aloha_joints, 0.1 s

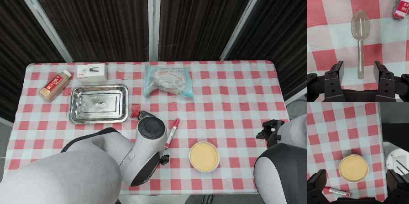R joints 1 -41 0 -154 1 113 46, 327 -241 297, -1 1 -100, -100 0 1, 85. L joints 14 2 -45 -160 -7 154 -71, 286 64 46, -16 1 -99, 1 -100 -1, 43. Camera 201 36 882, 37 6 -93, 15 -99 0
[0.244, 0.036, -0.790, -2.797, -0.115, 2.682, -1.237, 0.51, 0.014, -0.716, 0.003, -2.691, 0.018, 1.969, 0.794, 1.00]

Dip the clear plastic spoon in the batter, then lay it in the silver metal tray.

[0.240, 0.123, -0.753, -2.791, -0.009, 2.734, -1.312, 0.51, 0.014, -0.716, 0.003, -2.691, 0.018, 1.969, 0.794, 1.00]
